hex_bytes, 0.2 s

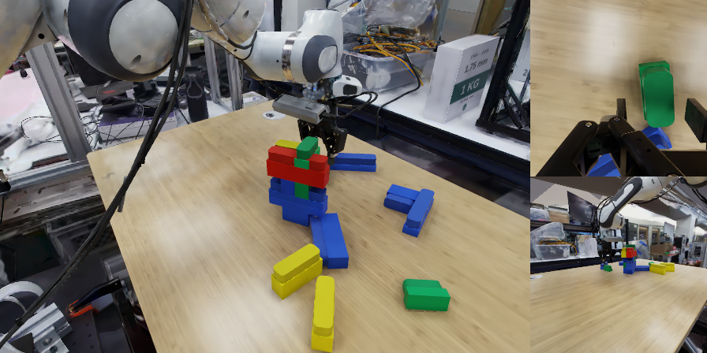R 118 432 731, 1 100 -3, -65 3 76, 57. Camera 494, -4 55 83, 100 6 0

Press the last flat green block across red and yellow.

7FF8008167EA80676F5A0
